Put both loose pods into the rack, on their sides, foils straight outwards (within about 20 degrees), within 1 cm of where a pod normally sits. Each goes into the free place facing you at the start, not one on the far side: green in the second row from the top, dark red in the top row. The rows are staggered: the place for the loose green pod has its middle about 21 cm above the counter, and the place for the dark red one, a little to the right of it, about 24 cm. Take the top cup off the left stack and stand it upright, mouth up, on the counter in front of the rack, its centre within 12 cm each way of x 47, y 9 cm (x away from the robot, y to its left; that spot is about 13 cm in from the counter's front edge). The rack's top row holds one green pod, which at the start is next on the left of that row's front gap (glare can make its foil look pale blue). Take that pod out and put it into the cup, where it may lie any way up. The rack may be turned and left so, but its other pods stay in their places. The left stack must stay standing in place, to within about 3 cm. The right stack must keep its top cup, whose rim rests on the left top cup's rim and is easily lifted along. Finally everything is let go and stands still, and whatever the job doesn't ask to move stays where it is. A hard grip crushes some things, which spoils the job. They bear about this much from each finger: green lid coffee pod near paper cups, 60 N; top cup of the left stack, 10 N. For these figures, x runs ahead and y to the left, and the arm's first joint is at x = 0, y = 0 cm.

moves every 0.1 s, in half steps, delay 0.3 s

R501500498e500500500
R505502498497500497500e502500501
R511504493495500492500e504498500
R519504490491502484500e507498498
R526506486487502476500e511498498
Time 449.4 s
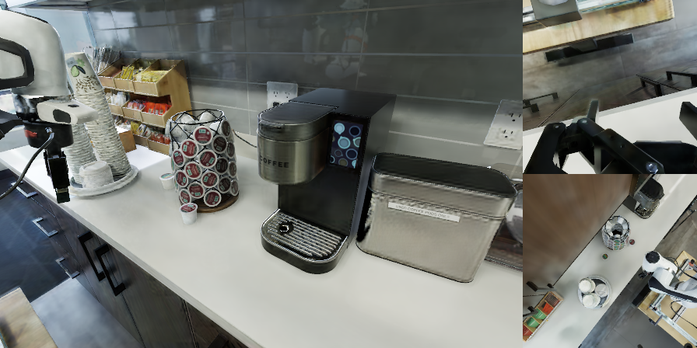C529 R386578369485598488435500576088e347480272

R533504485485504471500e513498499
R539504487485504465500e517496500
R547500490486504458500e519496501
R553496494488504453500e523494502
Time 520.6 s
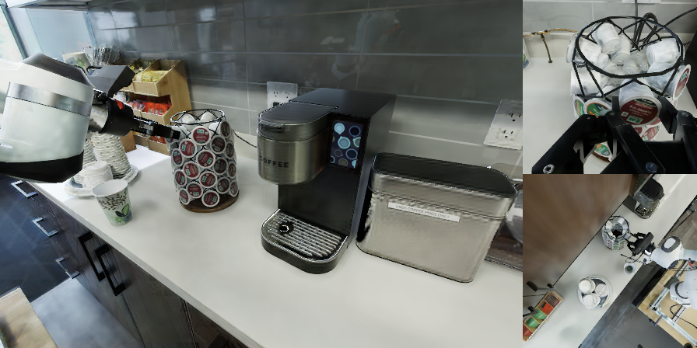C529 R442554407553549569580499439047e390487259

R498504516
R499502515
R498502512
R500502506
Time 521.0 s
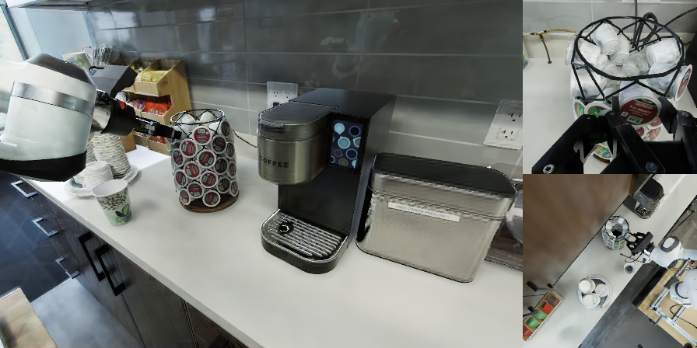C529 R443555408554549569579499439047e390486260

R499500502
hold
hold
hold
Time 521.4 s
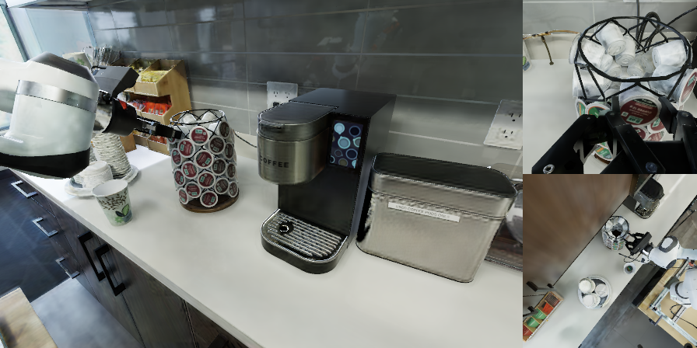C529 R442555409553549569579500439047e390485263

R503500499500502500514
R503500499500502500509
R503500499500500500509
hold
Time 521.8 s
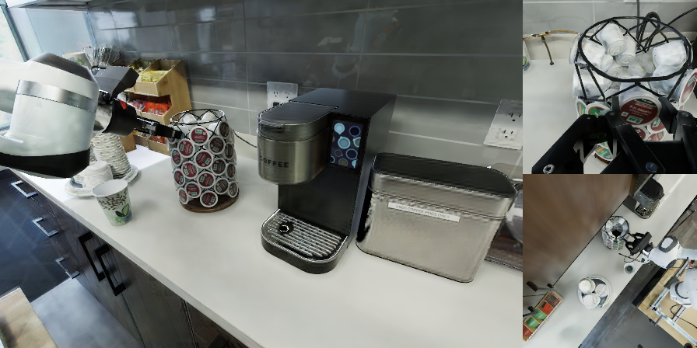C529 R442555410553549569579500439047e390485263

hold
hold
hold
hold
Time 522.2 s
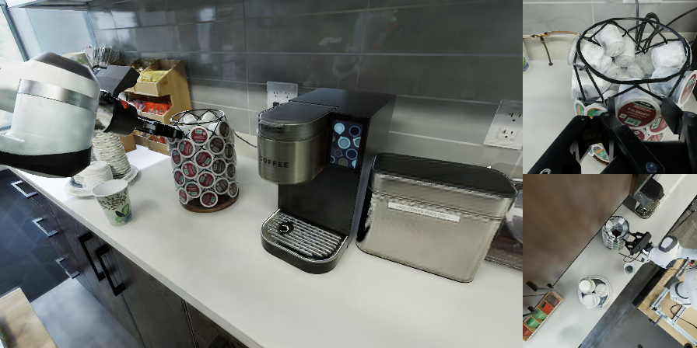C529 R443555410554549569579500438056e390485263

hold
R496500499
R496500499
R496500499
R480484478
R465470457
R463466450
R457462437
R458464435
R459466438
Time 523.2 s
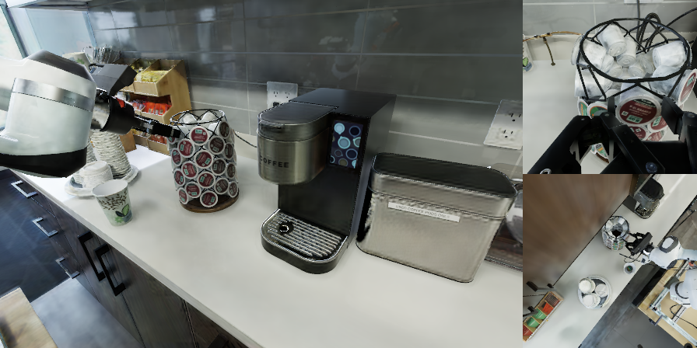C529 R441553408553549569579501439056e388485261

R461472443
R467478450
R471484457
R480490467
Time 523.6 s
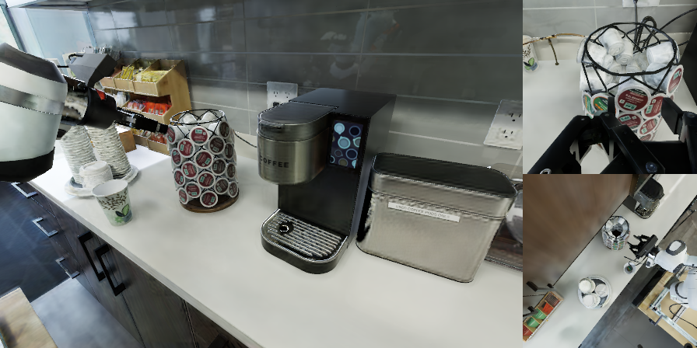C529 R436548402553549570579502439056e381488252

R483494470496502499533
R487496472494504498533
R488496470494504498530
R490496469494504498521
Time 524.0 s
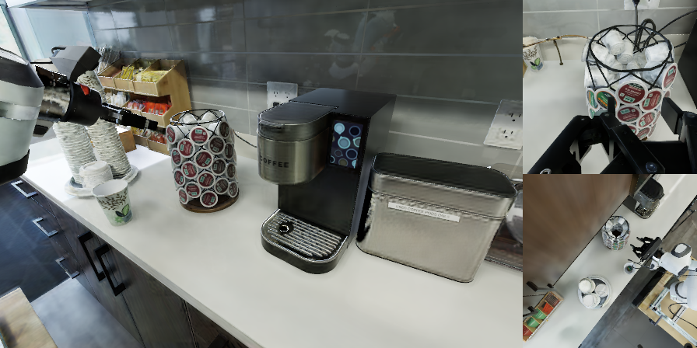C529 R432545398552548571580503440057e376492246

R491498467492504497512
R494500470493504495500
R496504475493504495500
R499506478492504497500
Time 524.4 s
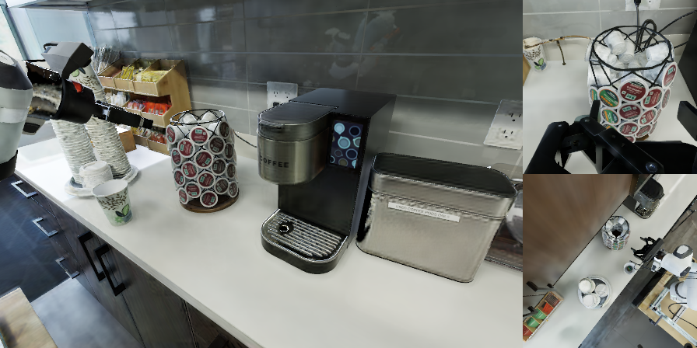C529 R430543396551548571580504440088e375495243

R503508482492504497500
R502508484492504497500
R502508484494506498500
R501506485494504498500
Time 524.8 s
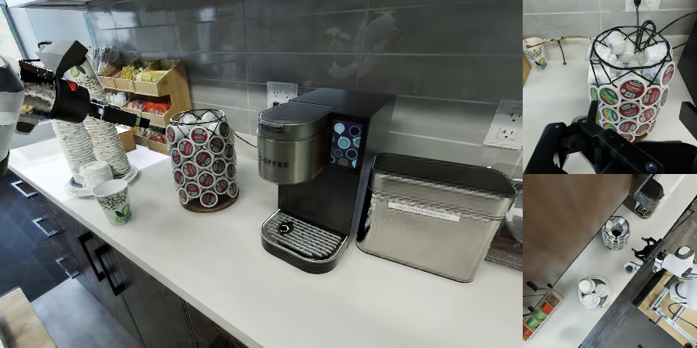C529 R429542395551548571580503440088e374496241

R500504489
R500500494
R501500498
hold
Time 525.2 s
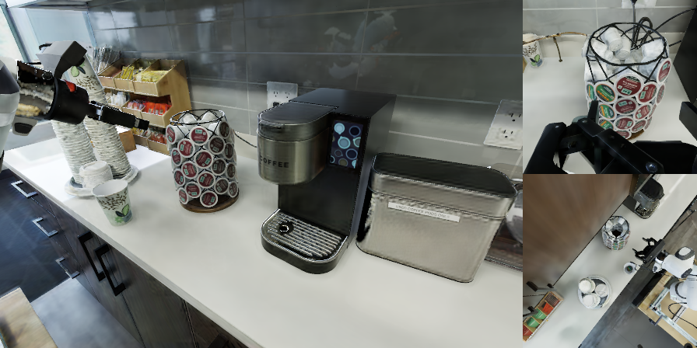C529 R430543394553549569579501439088e373497240

hold
hold
hold
hold
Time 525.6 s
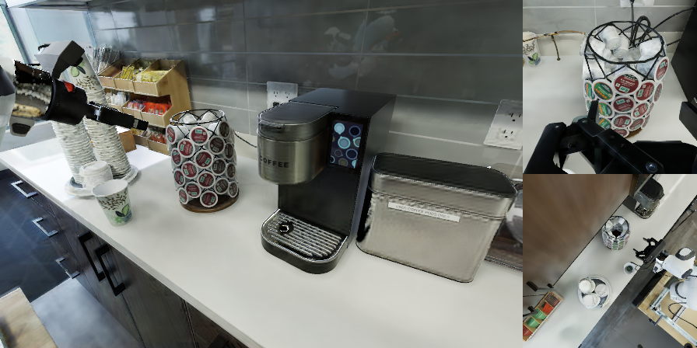C529 R430543393553549569579500439088e372497239

hold
hold
hold
hold
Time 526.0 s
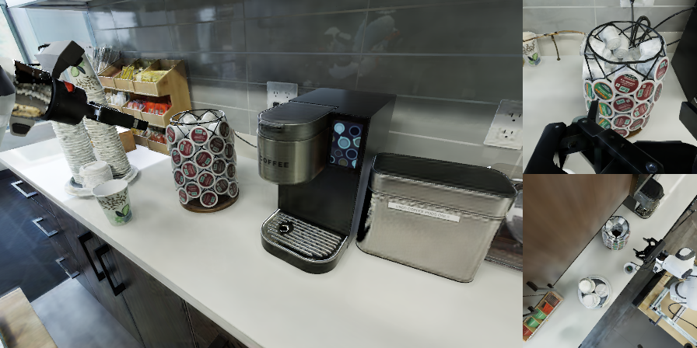C529 R430543393553549569579500439088e372497239

hold
hold
hold
hold
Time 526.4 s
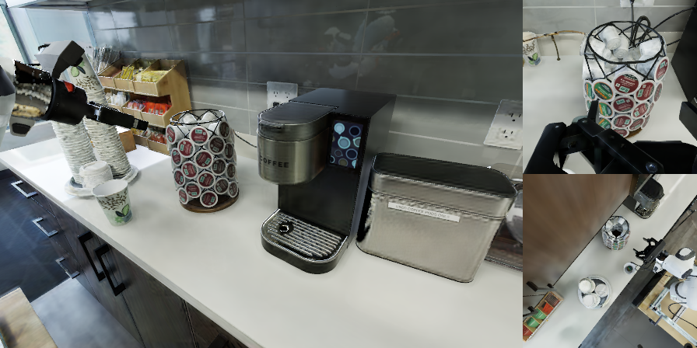C529 R430543393553549569579500439088e372497239

done
